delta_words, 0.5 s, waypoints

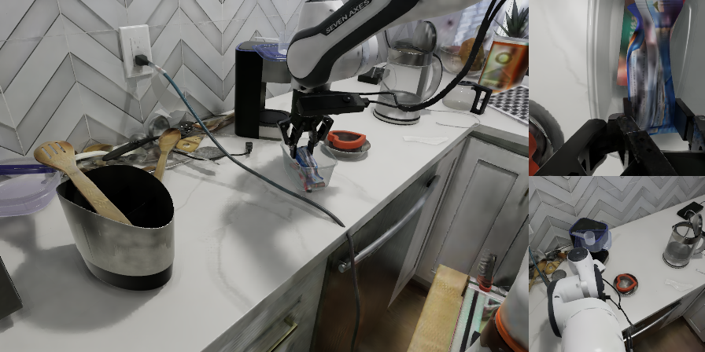R 113 404 776, -1 100 6, -95 1 -31, 40. Camera 455, 3 52 85, 100 -5 0

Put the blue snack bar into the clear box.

R near 2 tipnear 1 tipleft 1 close 39
